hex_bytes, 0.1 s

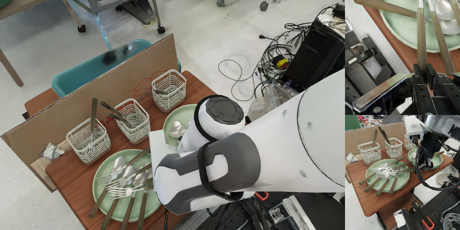R 14 746 274, -23 97 -2, -13 -1 99, 14. Camera 822, 0 84 55, 100 0 0

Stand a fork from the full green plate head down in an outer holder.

82781475B824788736FFF
